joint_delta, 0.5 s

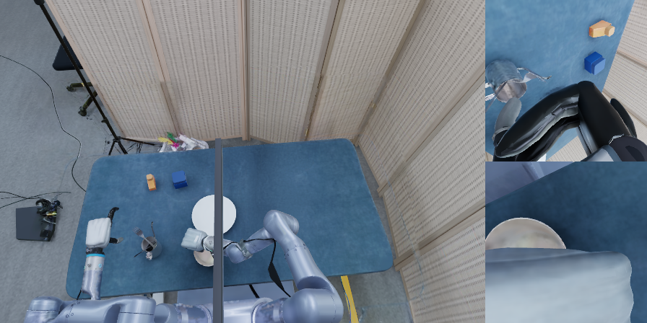R joints 89 -109 10 -78 -26 35 -59, 303 151 50, -27 2 -96, 35 93 -8, 2, tips -9 103 95, -30 113 127, -29 79 78, -42 81 65, -57 77 56. L joints -8 -71 -7 -82 83 85 -4, 367 432 218, 55 -43 -72, 80 4 59, 104, tips 15 64 136, 28 156 142, 31 72 91, 42 74 73, 59 72 66. Camera -94 -32 1301, 55 -2 -83, -6 -100 -1

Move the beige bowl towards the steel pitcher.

R499469510555460458518498t500500500i500500500
